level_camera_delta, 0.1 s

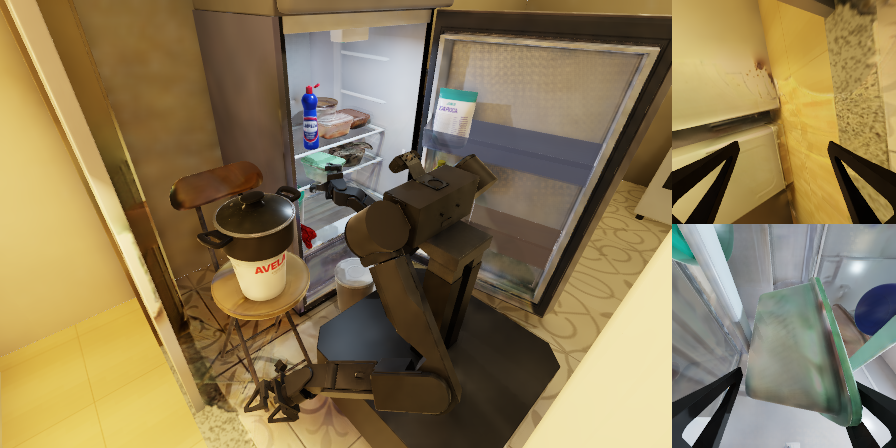R -28 635 1288, -29 -2 96, 0 -100 -2, 99. L -201 926 462, -82 50 -27, 48 86 16, 99. Camera 1224, 0 56 83, 100 0 0

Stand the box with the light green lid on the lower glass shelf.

R509497476501499501501 L500500500500500500501
